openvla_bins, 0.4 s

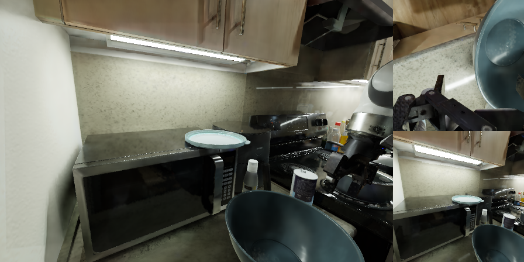R 392 171 432, -29 95 15, -93 -24 -26, 87. Camera 440, 3 -98 -22

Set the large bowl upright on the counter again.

128 128 128 128 128 128 254
